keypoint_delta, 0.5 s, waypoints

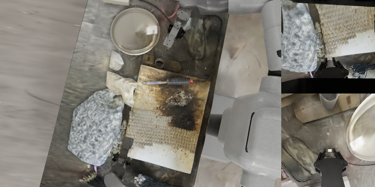R 177 1325 410, -8 98 -16, -89 0 45, 31. L -84 1277 -206, 6 98 17, 95 0 -31, 22. Camera 1312, 0 100 8, 100 0 0

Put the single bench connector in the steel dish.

R500503501485499509516499493 L500500500494500502506500498
